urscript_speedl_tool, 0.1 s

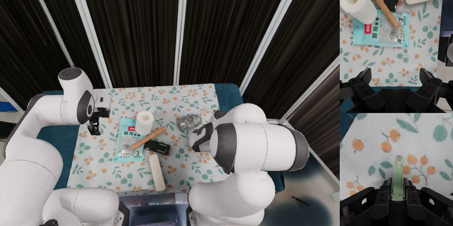R 247 1046 464, 1 100 0, -72 1 -69, 20. L -291 789 452, 1 100 2, 5 2 -100, 85. Camera 1104, 2 83 55, 100 -3 0

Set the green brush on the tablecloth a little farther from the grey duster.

speedl(in_tool([-0.002, 0.002, 0.036, 0.00, 0.00, 0.00]), a=5) # right
rq_move(254) # right
speedl(in_tool([0.000, 0.000, 0.000, 0.00, 0.00, 0.00]), a=5) # left
rq_move(0) # left
